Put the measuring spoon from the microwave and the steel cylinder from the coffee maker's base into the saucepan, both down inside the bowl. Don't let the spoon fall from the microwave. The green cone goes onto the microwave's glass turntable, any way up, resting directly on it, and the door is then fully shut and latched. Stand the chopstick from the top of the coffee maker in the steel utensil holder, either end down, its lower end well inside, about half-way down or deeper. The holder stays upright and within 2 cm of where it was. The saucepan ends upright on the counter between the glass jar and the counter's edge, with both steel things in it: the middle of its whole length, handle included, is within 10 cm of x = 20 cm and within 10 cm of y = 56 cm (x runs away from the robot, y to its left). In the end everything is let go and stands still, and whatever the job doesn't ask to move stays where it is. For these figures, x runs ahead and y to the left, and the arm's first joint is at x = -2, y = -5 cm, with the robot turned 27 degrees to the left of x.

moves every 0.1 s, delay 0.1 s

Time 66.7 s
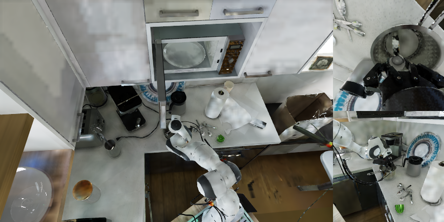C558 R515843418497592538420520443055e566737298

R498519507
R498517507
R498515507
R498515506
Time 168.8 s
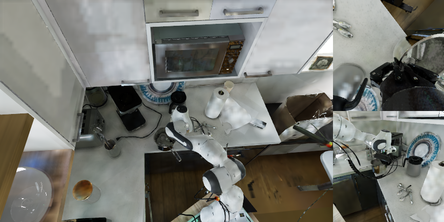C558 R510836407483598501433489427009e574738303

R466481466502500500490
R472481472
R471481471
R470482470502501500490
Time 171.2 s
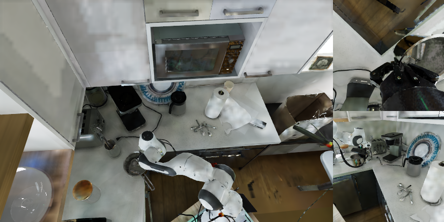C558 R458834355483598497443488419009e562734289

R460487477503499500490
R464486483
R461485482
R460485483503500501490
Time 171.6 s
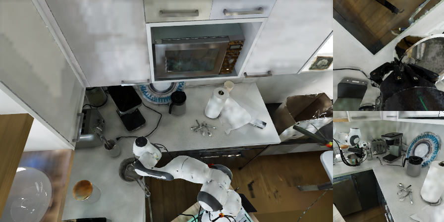C558 R451835347483599497445488417009e560735289

R456485480503499500490
R461485484503500500490
R460491483502500501490
R461497483502500501490
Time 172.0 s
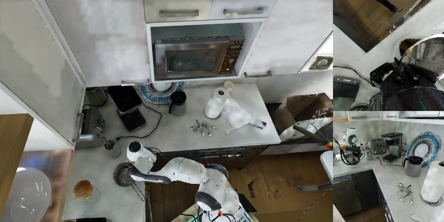C558 R442835339483599497447489416009e556737290

R463500485
R469506491
R476508497
R483507504503501501490
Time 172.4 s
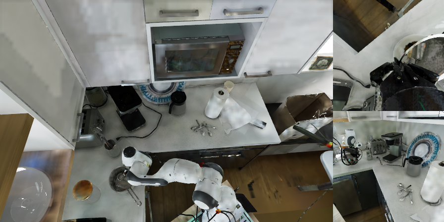C558 R436840333484599496448488416009e553739293

R487505507503501501490
R488501507503501501490
R489498506504502501490
R489496506504502501490
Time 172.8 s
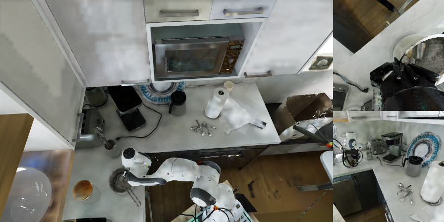C558 R435845334484599496448488415009e551741295

R490496505504502501490
R491498504503502500490
R492501504503501500490
R492502504503501500490
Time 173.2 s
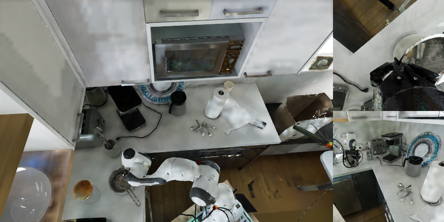C558 R434846334483598496448488415009e551741295

R492502504503501500490
R493502503503501500490
R493502503503501500490
R494502503503501499490
R494502503503501499490
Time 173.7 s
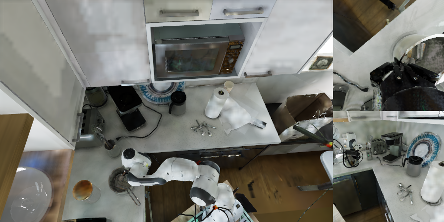C558 R434846334483598497448488415009e551741295

R495502502
R495502502
R496502502
R496502502
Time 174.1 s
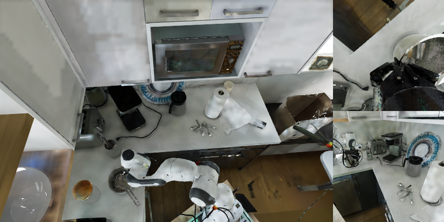C558 R433846334483599499448490415009e550741295

R497502502
R498502501
R499502501
R500502500
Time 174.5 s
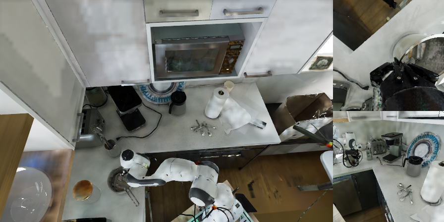C558 R432846335483599500447490416009e550742295

R501502500
R501502499
R501502499
R501502499499500500527
R501502499499500500527
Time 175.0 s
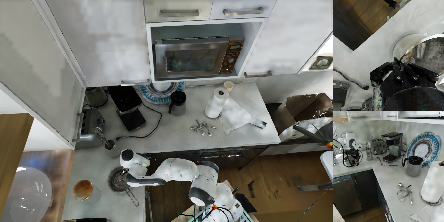C558 R432846335483598500447490416010e549742296

R501502499499500500526
R501499500500500500517
R501495500501500500508
R501493501
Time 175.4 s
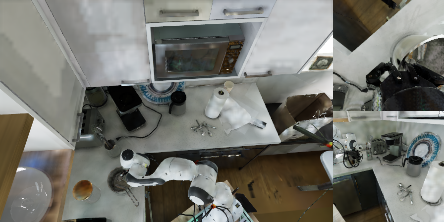C558 R432848335483599498447490416037e549743296

R502494500
R503495499
R504496498
R504497498
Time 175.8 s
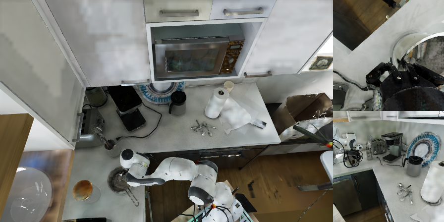C558 R432847335483598499447490416036e549743296

R504498498
R505500498
R509479499
R513457499
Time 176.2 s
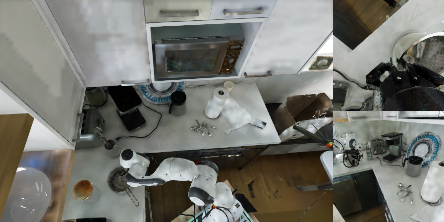C558 R431846335482598499447490416036e550742295

R517437496
R519424492
R521421485
R522424481497498501500
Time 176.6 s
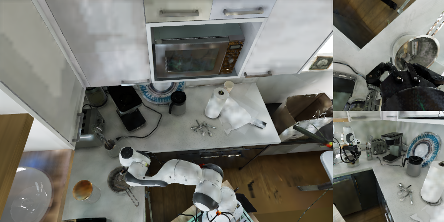C558 R436827334484599502445493417036e555736288

R516449485497498501500
R509472490497497501500
R503492495497497501500
R500503498496497501500
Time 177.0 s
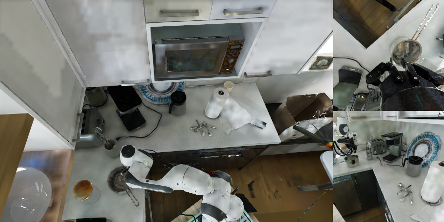C558 R440812331483599503445493417036e560732280

R499507499496497501500
R498506499496497501500
R497504499496498501500
R497502499
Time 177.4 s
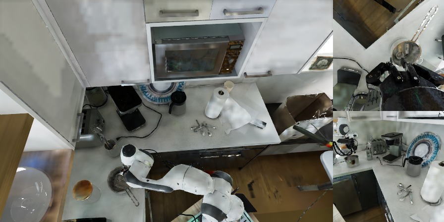C558 R441814331483599501446491416036e561732280

R497501499
R497499499
R497497500
R497497500
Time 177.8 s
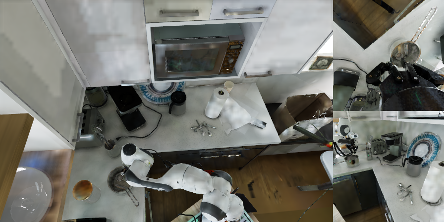C558 R441814330483599499447490416036e560732281

R498497501
R499498501
hold
hold
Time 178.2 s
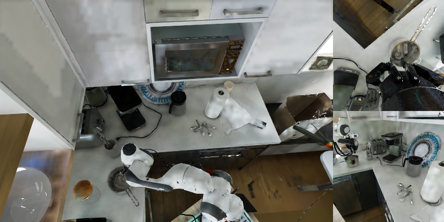C558 R440814331482598499447490416036e560732281

hold
hold
hold
hold
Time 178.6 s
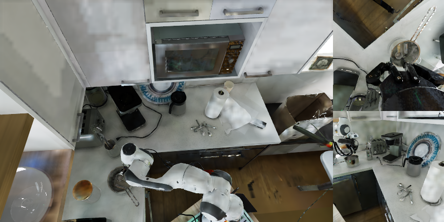C558 R440814331483598499447489416036e560732281

hold
hold
hold
hold
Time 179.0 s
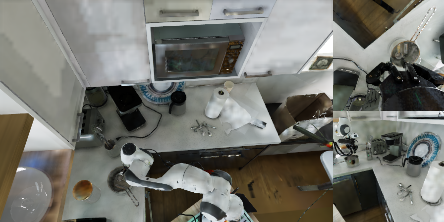C558 R440814331483598499447489416036e560732281

hold
hold
hold
hold
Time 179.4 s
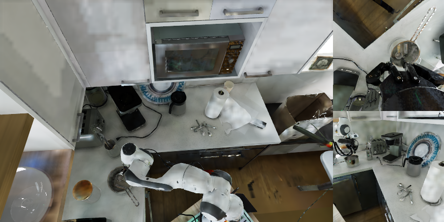C558 R440814331483598499447489416036e560732281

done
